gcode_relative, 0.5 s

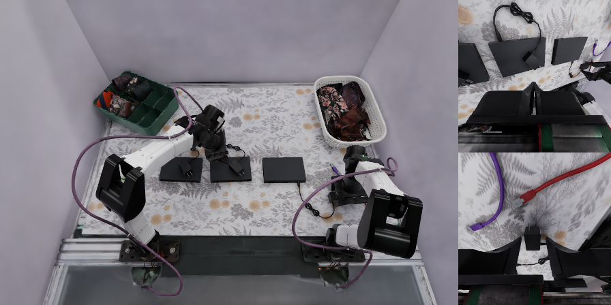R 186 -355 22, 2 -23 -97, -100 -5 -1, 56. L 281 45 127, 23 -40 -89, 0 -91 41, 0. Camera -188 19 950, 52 2 -85, 0 -100 -2

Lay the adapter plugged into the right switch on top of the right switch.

T1 G91 G1 X0.6 Y0.0 Z0.0 A0.0 B-0.2 C0.2 S15.6
